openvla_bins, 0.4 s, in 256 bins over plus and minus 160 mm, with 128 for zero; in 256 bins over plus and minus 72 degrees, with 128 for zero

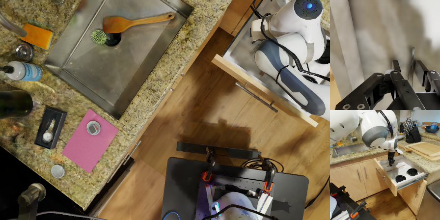R 378 -271 908, 4 -2 100, 76 65 -2, 30. Camera 850, -10 7 -99

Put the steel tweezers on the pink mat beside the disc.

128 128 128 128 128 128 85
